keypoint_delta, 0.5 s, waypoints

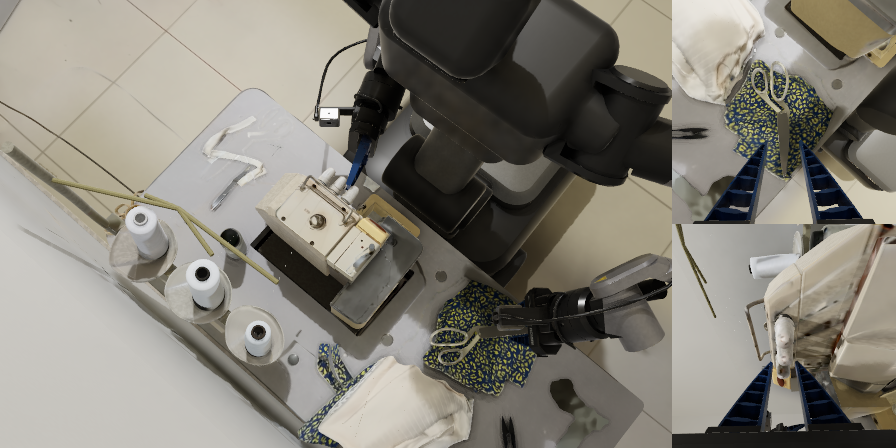R 29 1231 411, -34 0 -94, -1 100 0, 29. L 343 1295 140, -43 90 -2, -5 0 100, 39. Camera 1410, 0 97 26, 100 0 0

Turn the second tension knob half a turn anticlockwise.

R491500509492506503492497503 L500500500500500504501500495
